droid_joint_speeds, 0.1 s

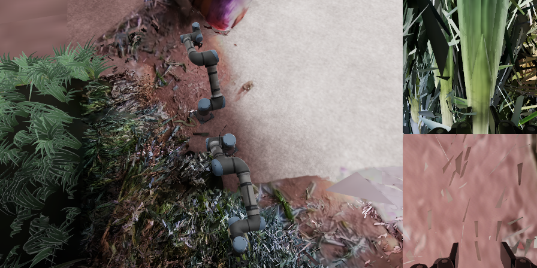R joints -197 -138 -57 -76 90 -164, -351 -933 152, 0 1 -100, 84 -54 0, 51. L joints -24 -132 -43 -78 92 -5, 456 940 351, 8 27 -96, 95 -32 -1, 22. Camera 555 643 1993, -20 -33 -92, -85 52 0

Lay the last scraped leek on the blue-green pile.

[0.00, 0.00, 0.00, 0.00, 0.00, 0.00, 0.42, 0.01, -0.23, 0.07, 0.16, 0.00, 0.01, 1.00]
